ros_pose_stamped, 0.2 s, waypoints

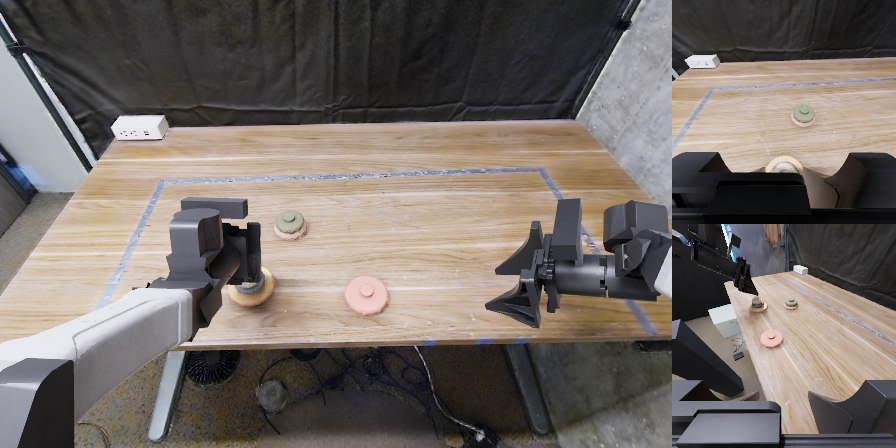R 327 -223 121, 44 76 -48, 87 -50 0, 74. L 423 215 93, 85 -7 -52, -8 -100 0, 55. Camera 15 49 626, 68 -2 -73, -4 -100 -1
right_pose: {position: {x: 0.3268, y: -0.2232, z: 0.1209}, orientation: {x: -0.745, y: -0.428, z: -0.442, w: 0.257}}
right_gripper: {position: 0.0739}
left_pose: {position: {x: 0.4226, y: 0.2148, z: 0.0927}, orientation: {x: 0.870, y: -0.038, z: 0.492, w: 0.020}}
left_gripper: {position: 0.0552}

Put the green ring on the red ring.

right_pose: {position: {x: 0.3265, y: -0.2232, z: 0.1210}, orientation: {x: -0.744, y: -0.429, z: -0.443, w: 0.256}}
left_pose: {position: {x: 0.4439, y: 0.2040, z: 0.1332}, orientation: {x: 0.854, y: -0.035, z: 0.518, w: 0.019}}
left_gripper: {position: 0.0550}
